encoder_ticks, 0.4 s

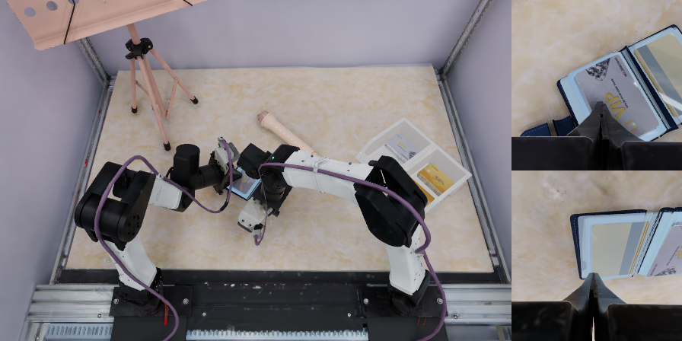R joints 53 114 84 -52 1 -96, 275 -3 47, 7 11 -99, 51 85 13, 0. L joints -18 102 33 39 37 20, 345 101 33, 48 -78 -41, -85 -52 0, 0. Camera -158 15 962, 48 3 -87, 1 -100 -3
2648,3345,2998,1458,2058,951,0,1843,3208,2422,2495,2467,2270,0

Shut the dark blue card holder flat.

2648,3345,2998,1458,2058,951,15,1845,3205,2422,2471,2462,2276,0
